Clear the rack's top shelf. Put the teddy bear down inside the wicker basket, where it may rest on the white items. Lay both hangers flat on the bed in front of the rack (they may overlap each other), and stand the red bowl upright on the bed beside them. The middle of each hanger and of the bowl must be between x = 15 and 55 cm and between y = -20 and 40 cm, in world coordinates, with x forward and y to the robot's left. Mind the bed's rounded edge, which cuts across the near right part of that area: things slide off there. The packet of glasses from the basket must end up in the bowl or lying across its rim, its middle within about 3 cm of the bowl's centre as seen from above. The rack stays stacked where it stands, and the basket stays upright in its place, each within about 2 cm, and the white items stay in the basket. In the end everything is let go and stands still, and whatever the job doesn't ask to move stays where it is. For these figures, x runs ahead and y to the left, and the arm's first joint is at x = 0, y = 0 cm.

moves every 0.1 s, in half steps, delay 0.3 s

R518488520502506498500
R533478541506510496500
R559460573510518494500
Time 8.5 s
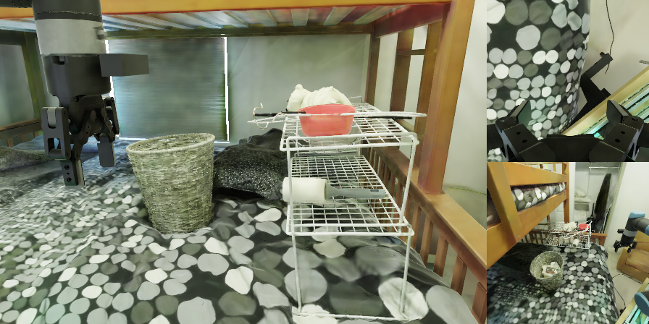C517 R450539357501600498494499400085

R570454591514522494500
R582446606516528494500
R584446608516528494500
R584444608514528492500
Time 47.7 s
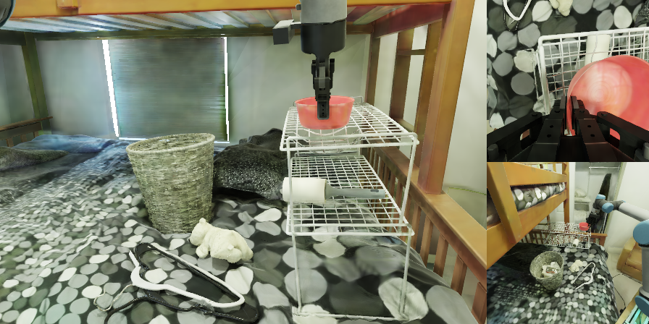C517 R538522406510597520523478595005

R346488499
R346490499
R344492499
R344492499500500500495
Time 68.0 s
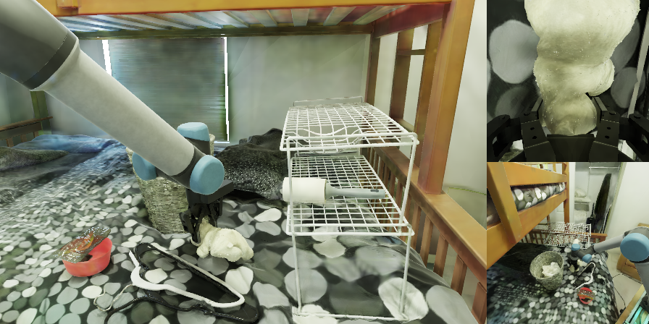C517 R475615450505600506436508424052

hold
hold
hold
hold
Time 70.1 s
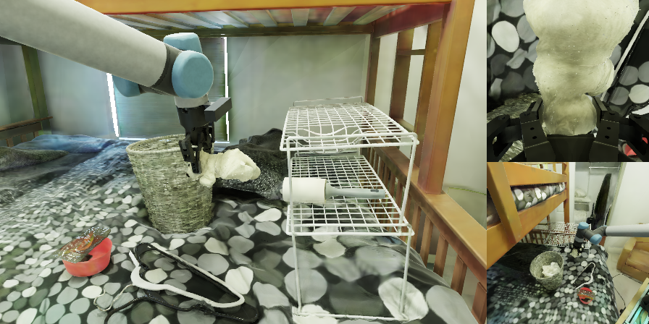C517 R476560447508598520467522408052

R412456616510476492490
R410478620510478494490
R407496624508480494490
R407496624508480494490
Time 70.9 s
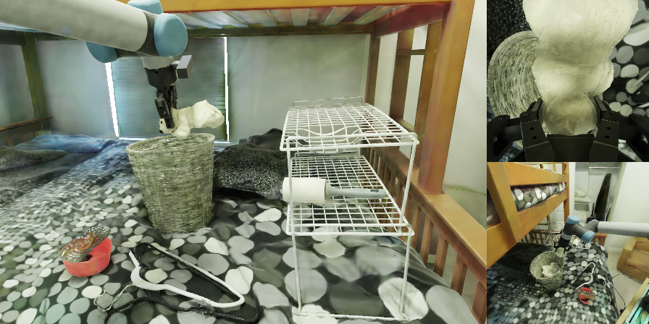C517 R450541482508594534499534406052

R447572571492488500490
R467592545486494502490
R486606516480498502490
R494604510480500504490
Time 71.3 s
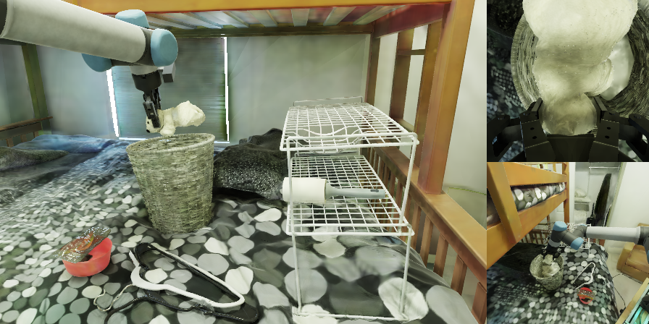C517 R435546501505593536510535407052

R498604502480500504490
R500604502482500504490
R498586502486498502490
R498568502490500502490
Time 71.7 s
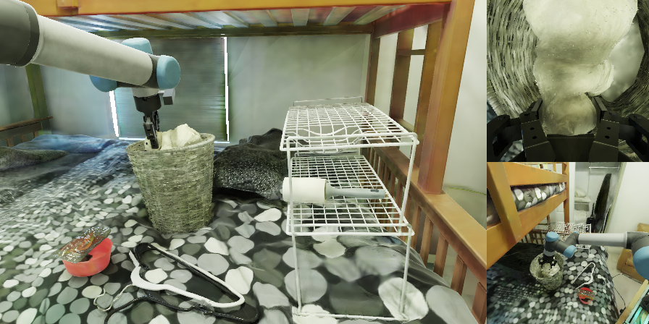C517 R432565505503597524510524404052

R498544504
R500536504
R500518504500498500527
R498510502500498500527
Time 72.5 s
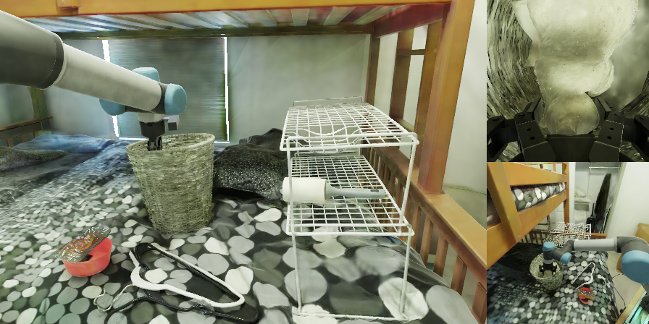C517 R432583504501599515511515402066

hold
hold
hold
hold
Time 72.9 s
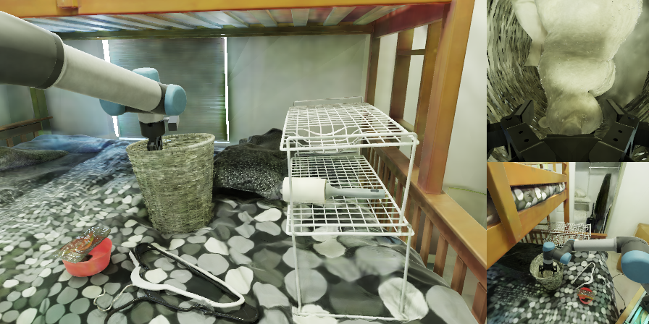C517 R432584504501599515510515402079

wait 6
R502478504
R502456506
R502414506506500498500
R502384502512500498500
R500354492520500496500
R498346482524500494500
R497370434520500494500
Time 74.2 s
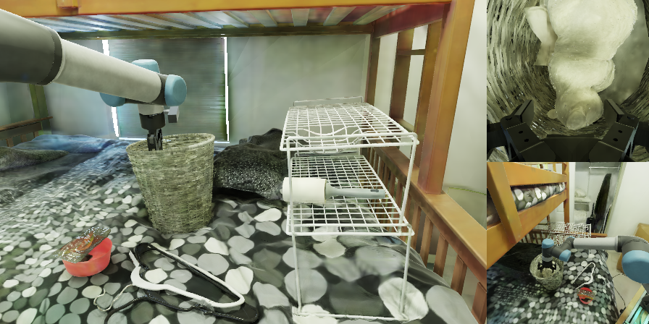C517 R432575506501599517511516402079

R498400396514500496500
R497442364506500498505
R497462362504500500505
R498480382502500500505
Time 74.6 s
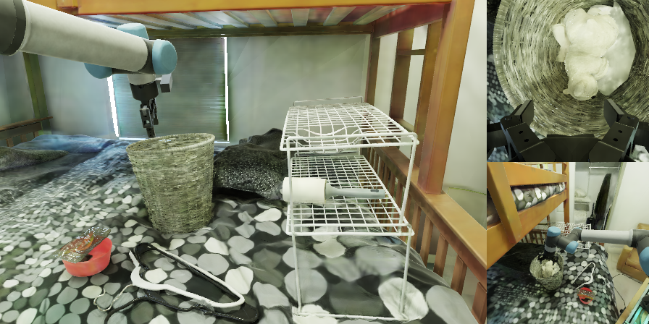C517 R432552499504596529511528405079

R500484406
R501488452
R502492478
R502494496
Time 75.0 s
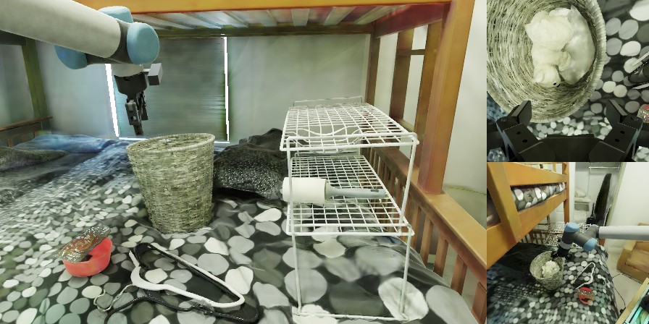C517 R431546477504595531512530405084

R502496496
R502498496
R502496496
R502498498
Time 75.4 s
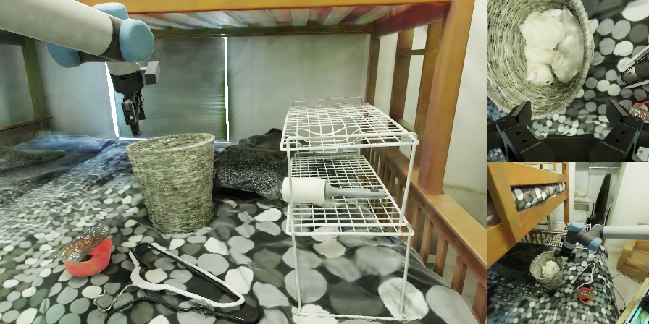C517 R431545473504595531512530405084

hold
hold
hold
hold
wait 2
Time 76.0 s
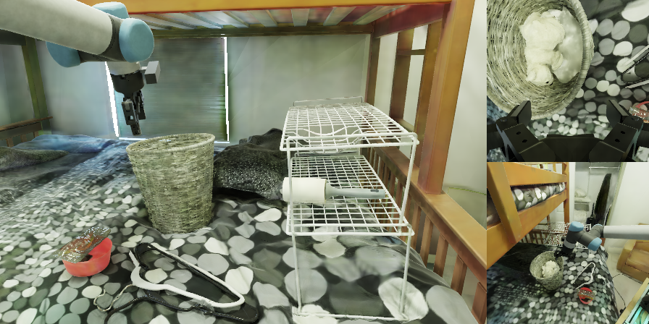C517 R431544473504595531512530405084

hold
hold
hold
hold
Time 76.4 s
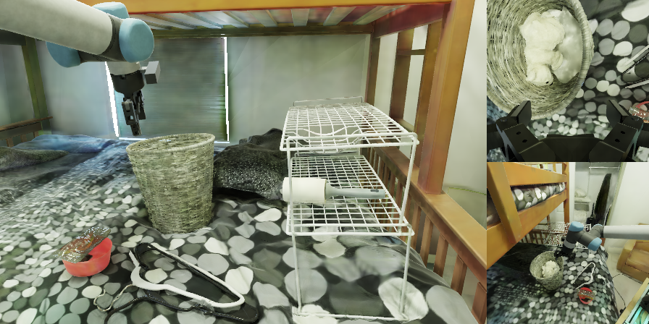C517 R431544473504595531511530405084

hold
hold
hold
hold
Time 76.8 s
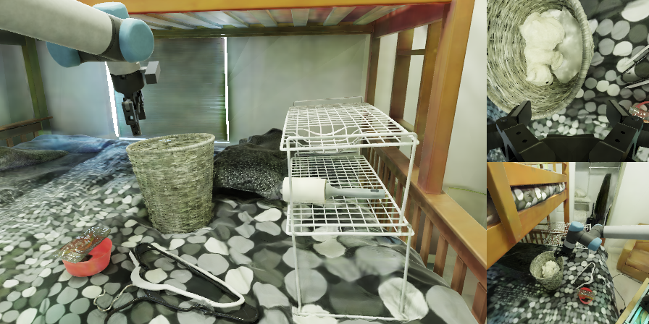C517 R431544473504595531511530405084

done
